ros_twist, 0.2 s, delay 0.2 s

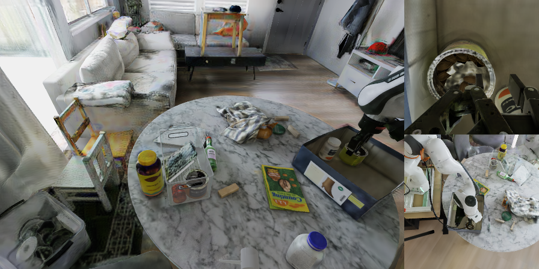R 422 -384 73, -1 1 -100, 13 99 1, 37. Camera 369 472 601, 59 -50 -63, -62 -78 5

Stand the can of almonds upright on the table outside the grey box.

twist: {linear: {x: 0.002, y: 0.001, z: -0.002}, angular: {x: 0.00, y: 0.00, z: 0.00}}
gripper: {position: 0.037}
